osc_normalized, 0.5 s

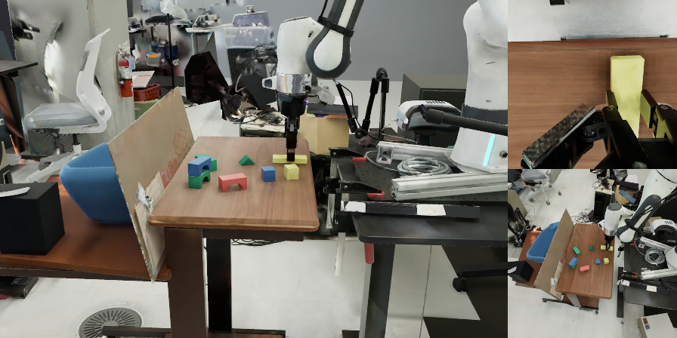R 471 -27 22, 0 0 -100, -3 100 0, 29. Camera 463 1219 428, 8 -94 -34, -100 -9 0

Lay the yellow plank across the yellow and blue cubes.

[0.095, 0.503, 0.257, 0.009, -0.006, 0.323, 1.00]
